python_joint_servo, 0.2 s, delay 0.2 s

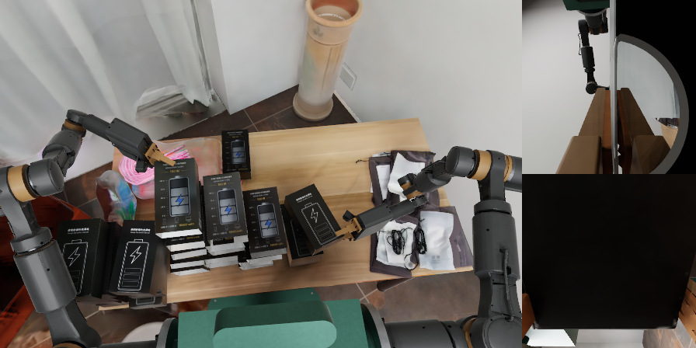R joints -1 72 89 77 -125 -99 99, 289 -218 176, -32 95 1, 0 1 -100, 57. L joints -40 81 103 -76 -56 -124 56, 443 216 400, -51 -86 -8, 10 3 -99, 2. Camera 24 15 1162, 44 -2 -90, -7 -100 -1
right.servo_j([-0.022, 1.264, 1.553, 1.340, -2.189, -1.724, 1.729])
right.gripper.move(0.057)
left.servo_j([-0.690, 1.409, 1.795, -1.332, -0.985, -2.156, 0.974])
left.gripper.move(0.002)

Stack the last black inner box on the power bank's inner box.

right.servo_j([-0.049, 1.270, 1.544, 1.335, -2.173, -1.712, 1.709])
right.gripper.move(0.053)
left.gripper.move(0.000)
